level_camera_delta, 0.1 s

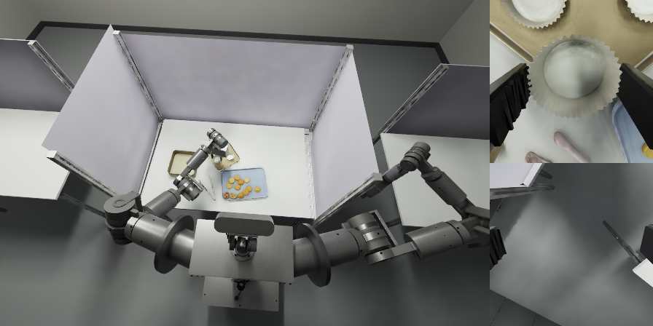R 635 1057 392, 0 100 1, 81 -1 58, 96. L -177 1351 732, 0 100 0, 96 0 -28, 57. Camera 1428, 1 89 46, 100 -1 0

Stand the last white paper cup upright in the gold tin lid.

L521526503500495500499
